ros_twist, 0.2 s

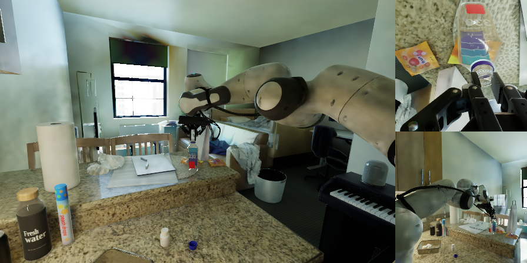R 885 -13 302, 34 -19 -92, 53 85 2, 22. Camera -4 465 539, 85 -49 -19, -49 -87 3

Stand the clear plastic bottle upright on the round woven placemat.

twist: {linear: {x: 0.002, y: 0.000, z: 0.000}, angular: {x: 0.00, y: 0.00, z: 0.00}}
gripper: {position: 0.049}
